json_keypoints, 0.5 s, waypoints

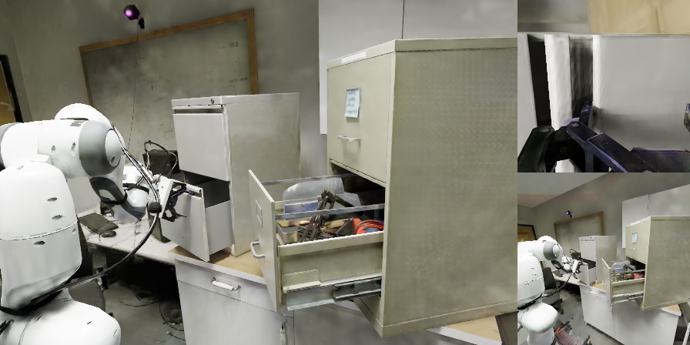R 609 286 274, 85 -24 -47, -46 12 -88, 83. Camera -174 -568 662, 81 54 -24, 54 -84 -6
{"arm": {"points": [507.4, 314.9, 330.6, 632.8, 279.8, 319.5, 585.4, 292.0, 228.3]}}

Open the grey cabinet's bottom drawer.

{"arm": {"points": [465.6, 324.2, 305.0, 590.1, 289.4, 286.0, 537.2, 301.8, 198.1]}}
